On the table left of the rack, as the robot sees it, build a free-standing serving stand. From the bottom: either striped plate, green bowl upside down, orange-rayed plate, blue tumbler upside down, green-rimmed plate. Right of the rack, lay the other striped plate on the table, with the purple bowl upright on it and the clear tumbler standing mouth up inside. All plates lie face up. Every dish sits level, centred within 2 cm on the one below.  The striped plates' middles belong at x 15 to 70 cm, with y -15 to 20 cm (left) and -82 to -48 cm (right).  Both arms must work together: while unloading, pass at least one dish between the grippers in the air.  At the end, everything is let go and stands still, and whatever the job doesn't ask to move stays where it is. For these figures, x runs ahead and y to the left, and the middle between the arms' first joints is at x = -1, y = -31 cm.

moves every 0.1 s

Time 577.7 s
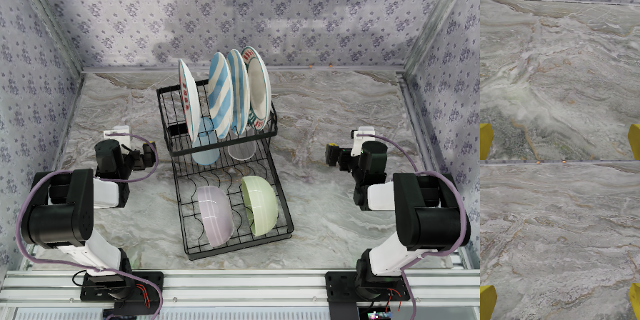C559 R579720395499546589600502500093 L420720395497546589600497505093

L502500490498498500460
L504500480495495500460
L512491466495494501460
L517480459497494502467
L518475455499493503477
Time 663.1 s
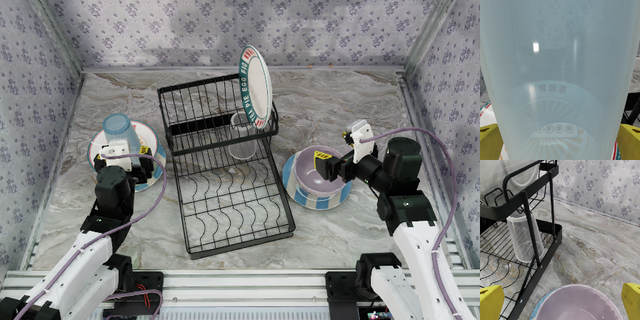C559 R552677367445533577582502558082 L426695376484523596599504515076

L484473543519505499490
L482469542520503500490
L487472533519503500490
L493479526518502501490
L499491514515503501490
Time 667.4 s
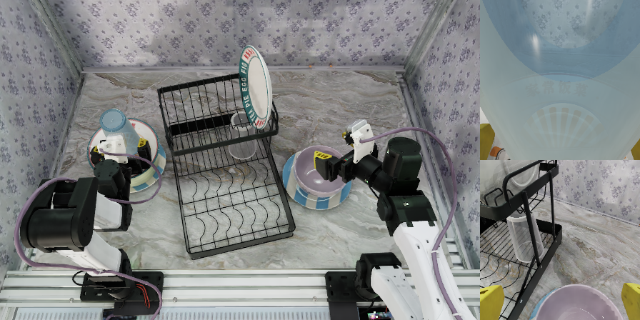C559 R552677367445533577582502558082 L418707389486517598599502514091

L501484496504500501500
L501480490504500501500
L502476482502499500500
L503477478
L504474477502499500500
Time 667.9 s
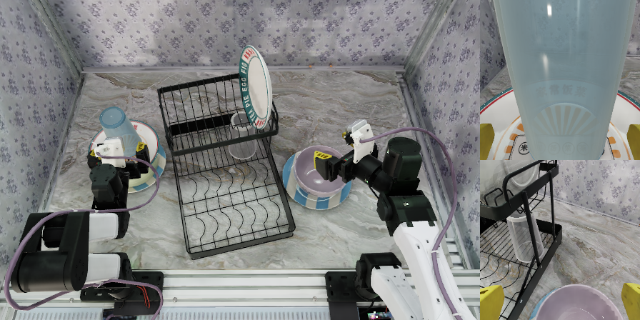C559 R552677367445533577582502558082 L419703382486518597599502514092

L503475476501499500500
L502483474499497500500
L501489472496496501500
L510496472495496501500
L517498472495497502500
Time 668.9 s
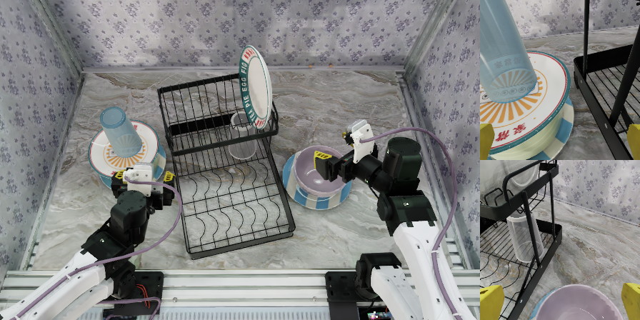C559 R552677367445533577582502558082 L443702361500528596599512497092

L547463494512501488500
L555464500513503487500
L560462505514504484500
L564459509515505481500
L570455511515506478500
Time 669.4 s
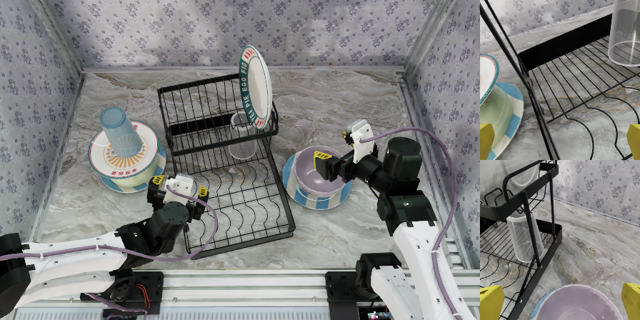C559 R552677367445533577582502558082 L465708357512532594595523480092

L573455515515507474500
L574458518514509473500
L566464526513508471500
L563471531512509471500
L550479537511507473500
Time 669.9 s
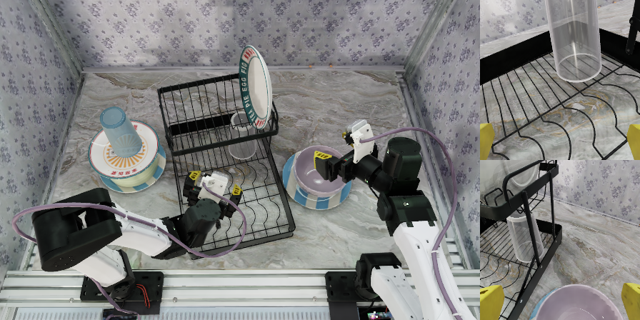C559 R552677367445533577582502558082 L487714363524529592593518469092

L538484542510504475500
L526480537509502477500
L522476530509501479500
L519467520510501480500
L517466515510501482500
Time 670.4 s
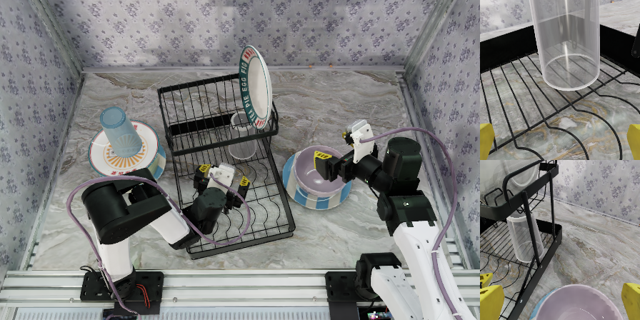C559 R552677367445533577582502558082 L491720372527529592594512468092

L515465512509500483500
L513467511509500484500
L513468511509499485500
L512468511508499485500
L510471509508499487500
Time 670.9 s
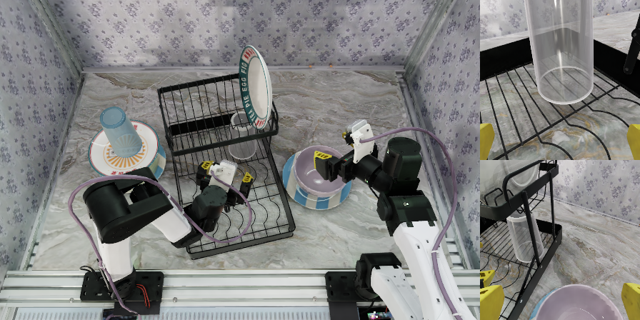C559 R552677367445533577582502558082 L493717374529524593595508468092

L506477506506499489500
L503483503504500492500
L502489502503500494500
L502492501502500496500
L502495500
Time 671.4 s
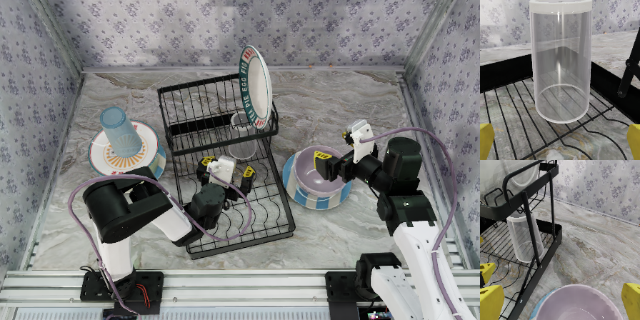C559 R552677367445533577582502558082 L494712375530518594595502469092

L501498500
hold
hold
hold
L504501509501501500500
L508502518503502499500
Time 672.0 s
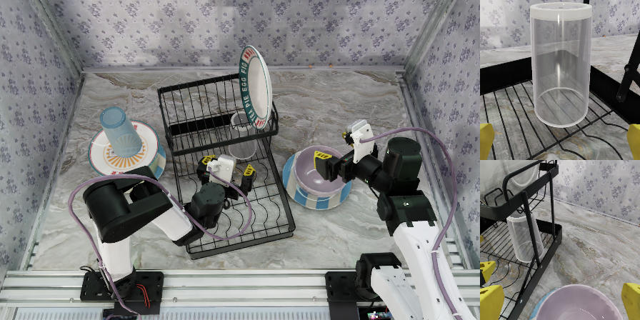C559 R552677367445533577582502558082 L495711376530516594595500469092

L511507530504502499500
L512513535504502501500
L512511535503502502500
L513507532503502502500
L512504528502502502500
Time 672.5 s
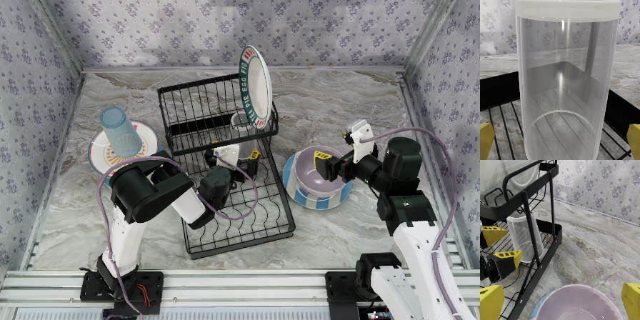C559 R552677367445533577582502558082 L499714390530512595595498470092

L512507527501502503500
L509510522499502504500
L507513519498502505500
L504516510497502507500
L502518505496502507500
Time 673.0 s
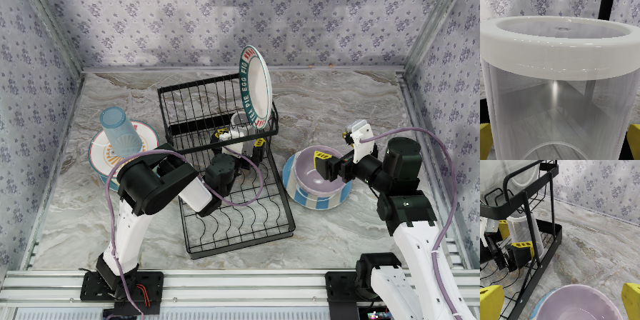C559 R552677367445533577582502558082 L502712399531508595595496469092

L500516502497501507500
L500515501497501506500
L499515501497500506500
L499515501497500506500
L499514500497500506500
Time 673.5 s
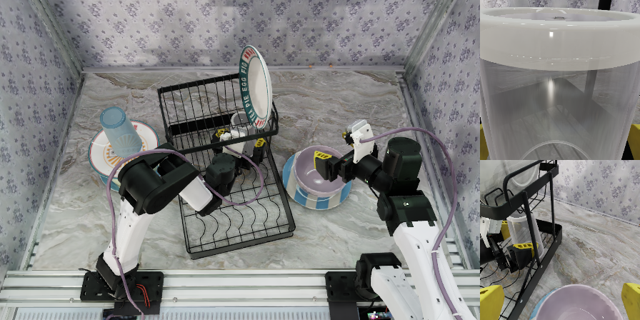C559 R552677367445533577582502558082 L503714399532509594595498468092

L499511499497500505500
L499507499498500503500
L499503499
hold
hold
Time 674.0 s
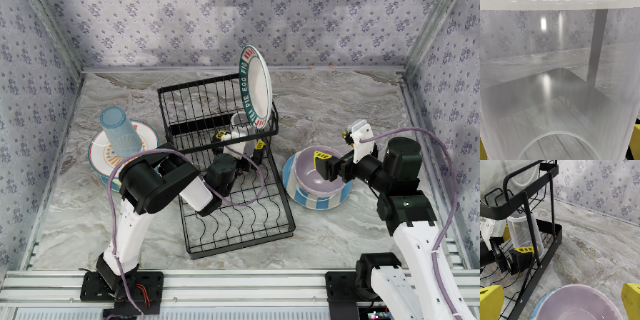C559 R552677367445533577582502558082 L502716399531513594595501468092

hold
hold
R500501500500500500460 L500500500500500500460
R500501500500500500460 L500500500500500500460
R500501500500500500480 L500499500500500500460
L500500500500500500460
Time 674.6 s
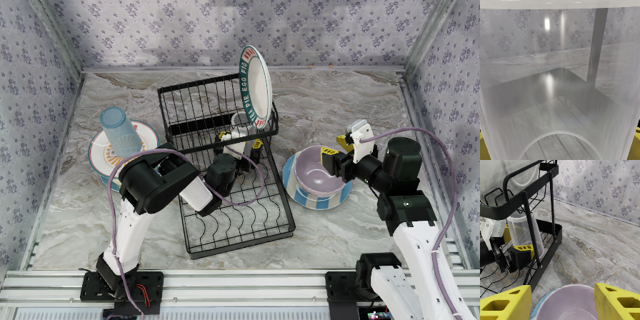C559 R552677367445533577582502558043 L502716399531513594595501468077

L500500500500500499460
hold
L499494498
L499489497
L496489485499500500490
L494488474498499500490
L491488462497499500490
L493488456497499500490
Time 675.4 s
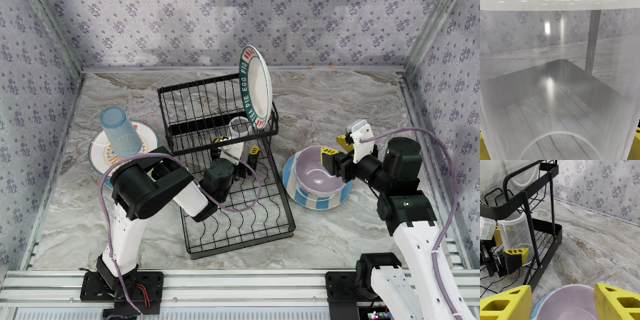C559 R552677367445533577582502558043 L500716394531516594595503468077

L491488454497498499490
L488488455497496499490
L482487450496494500490
L478485445496492501490
L480480444495492496490
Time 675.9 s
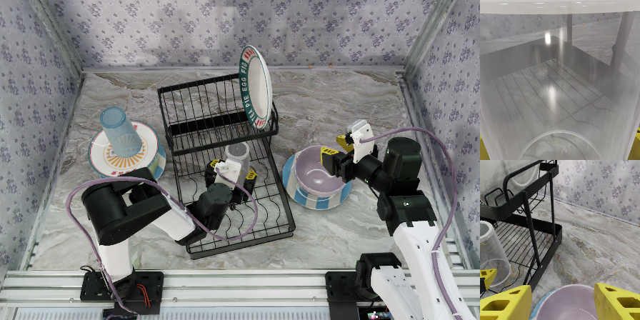C559 R552677367445533577582502558043 L498714371533525591594505465077

L483477448495493490490
R497503493497501501500 L487478451491492476490
R493505486494502502500 L489482451486491465490
R483502472493500503500 L496484449478494456490
R475500462492499505500 L500483448473497451490
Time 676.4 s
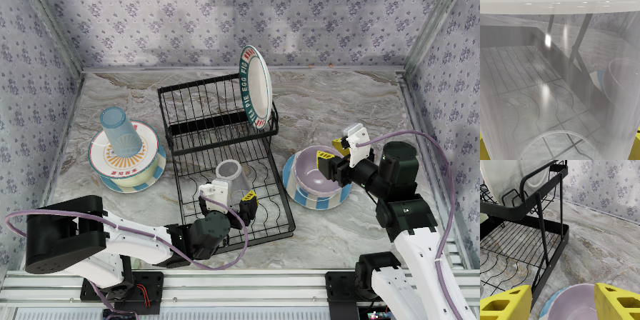C559 R547675362443533575580503560043 L499705349542526587588467467077

R472499459492499505500 L501476459466499448490
R474499461492500505500 L500473470462501448490
R479499467492502505500 L500467481458502446490
R483497472493503505500 L504460485457504445490
R486493475495504505500 L504455490459504446490
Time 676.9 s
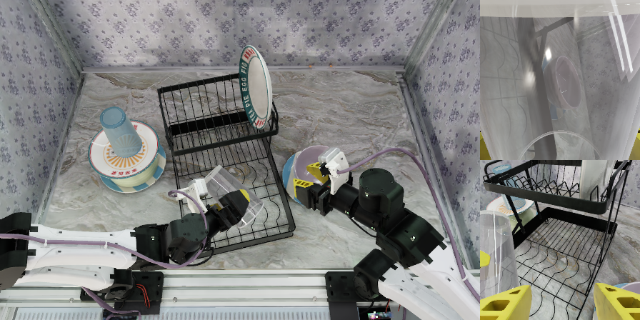C559 R532674344431533564570510570043 L499692340563527573545411495077

R487489476496505506500 L506449491462505447490
R485486475497503506500 L505453492468505454490
R484484475497502506500 L504456494474505460490
R488485482498502505500 L503463495482504470490
R491489487498502503500 L502467496488502477490
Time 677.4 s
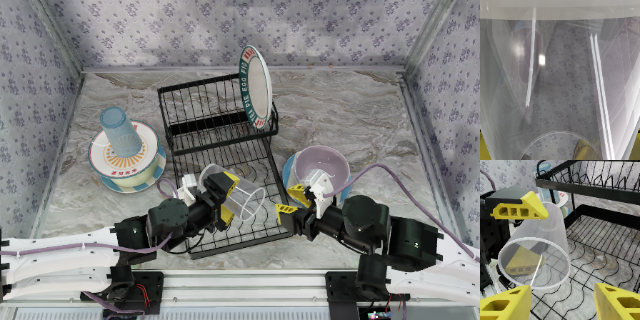C559 R521672329423532555562515577043 L499683339575521563503404528077

R498491497498504502500 L502470497494502483490
R502490503499505503500 L501472498498501487490
R504489505499504503500 L500472499500500489490
R504490504500503502500 L500472499501500490490
R503490502500503502500 L500472500502500490490
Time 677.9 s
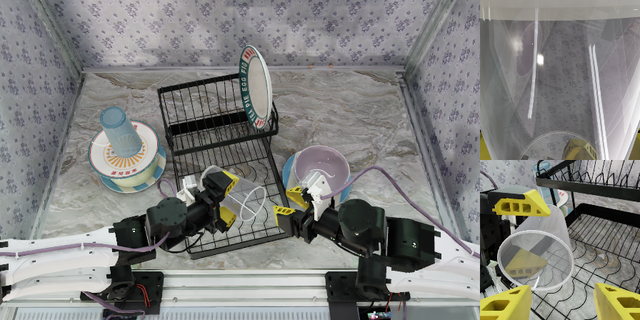C559 R521672329424532556563516576043 L499682338576520562498406533077

R502490502500502502500 L500473499502500491490
R502493502 L500476500502500492490
R502498501 L500483500502500494490
L500492500501500497490
L500496500
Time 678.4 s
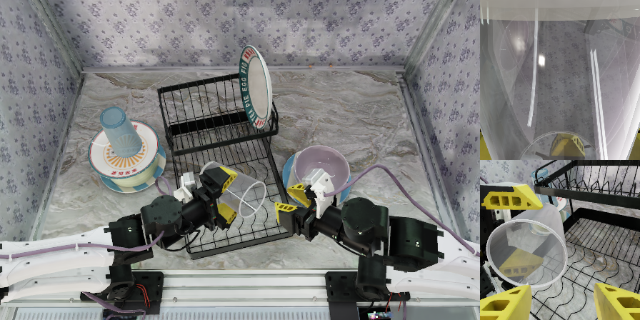C559 R521670329424531558564518575043 L499677338577515562493406532077

L501496500
L501496500
L500496500
L500498500
hold
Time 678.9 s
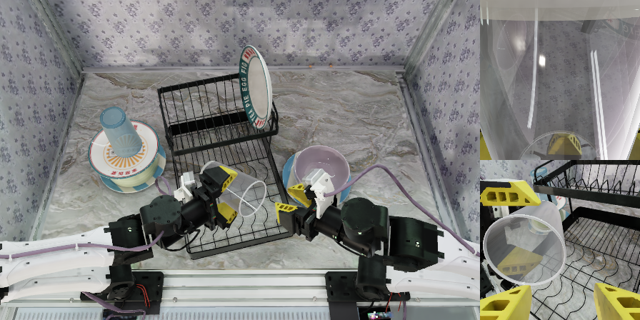C559 R521670329425531558564517575043 L499676338577514562491406532077

hold
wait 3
R492499505501499502500
R485498510502498504500
R478503516502497504500
R473508519502496504500
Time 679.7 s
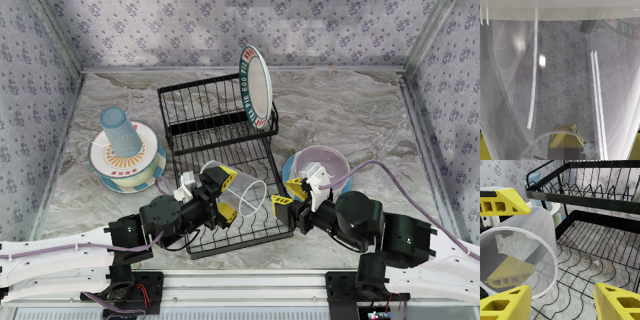C559 R519670334427531561567519572043 L499676338577513562491406532077

R471512516502495502500
R470512513502494502500
R474506509503493503500
R478504508503494504500
R485502503503495503500
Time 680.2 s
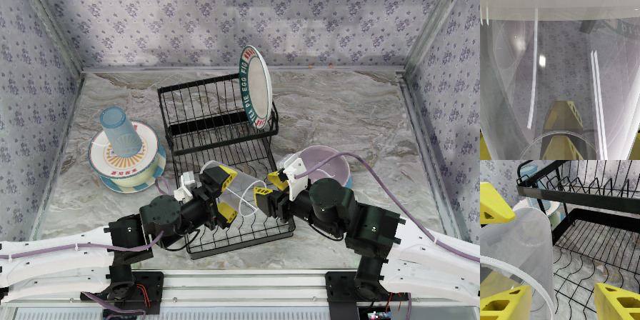C559 R511675341427533560567519572043 L499676338577513562491406532077

R490501499503495503500
R494500497503495502500
R495502497503495501500
R496504497503496501500
R496504497502496501500
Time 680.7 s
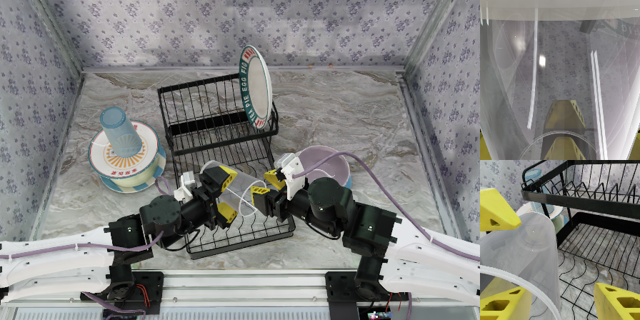C559 R509675341425531559565519573043 L499676338577513562491406532077

R497503498502497500500
R498501499
R499500500
hold
R501501500500500500460
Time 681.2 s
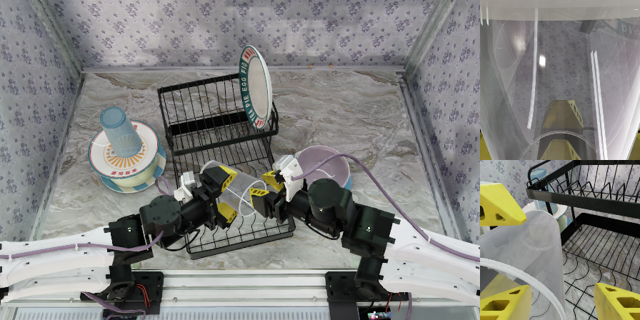C559 R508675340424530557563518575031 L499676338577513562491406532077

R501501500500500500460
R501501500499500500480
hold
hold
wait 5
L500500500500500500516
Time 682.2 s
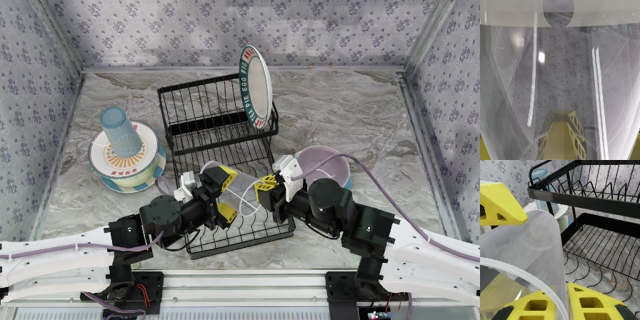C559 R508675340423529557563518576004 L499676338577513562491406532077

L500500500500500500516
L500500500500500500515
R499497499 L500502500
R499496499 L501503500
R499496499 L501503500
R507497498500499501497 L492506495499499503500
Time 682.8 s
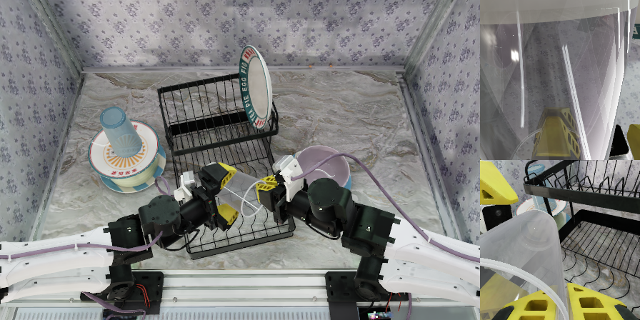C559 R509676340424531557564517575004 L499675338578512562490406532092

R516500496500497499497 L483509490499498505500
R530505495497495495497 L472513485501500511500
R539514494494492489497 L466522482502501518500
R542518500491492482497 L464530493506502530500
R540515503489491478497 L465535503510503539500
